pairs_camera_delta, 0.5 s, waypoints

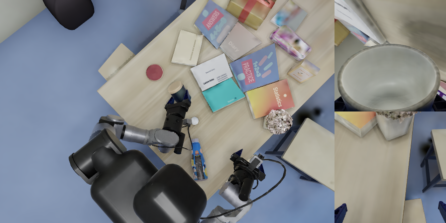R 395 214 1286, 46 -49 74, 81 57 -12, 103. L 68 -92 1378, 25 -80 54, -77 18 62, 77. Camera 1423, 0 -14 -99

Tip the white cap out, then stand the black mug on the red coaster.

R: position x=-77 y=+7 z=-4 rotation rx=-19.9 ry=-7.4 rz=-17.2 | L: position x=-64 y=-52 z=-18 rotation rx=-10.6 ry=+44.4 rz=-13.4 grip=-41
